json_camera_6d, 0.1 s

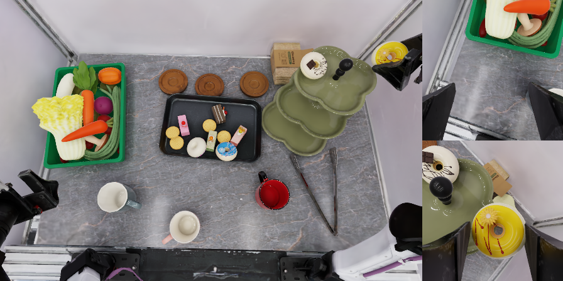R 405 -194 513, -52 -58 63, 69 -72 -9, 67. L -419 116 532, -27 -51 82, 94 -31 11, 92. Camera 766, 0 -31 -95
{"right": {"position": [0.405, -0.194, 0.513], "rotation": [-0.502, -0.386, -0.774, 0.693, -0.715, -0.093], "gripper": 0.067}, "left": {"position": [-0.419, 0.116, 0.532], "rotation": [-0.200, -0.800, -0.566, 0.943, -0.314, 0.110], "gripper": 0.092}}

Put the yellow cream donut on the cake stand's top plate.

{"right": {"position": [0.396, -0.199, 0.513], "rotation": [-0.474, -0.372, -0.798, 0.686, -0.724, -0.071], "gripper": 0.056}, "left": {"position": [-0.419, 0.116, 0.532], "rotation": [-0.199, -0.799, -0.567, 0.943, -0.313, 0.111], "gripper": 0.092}}
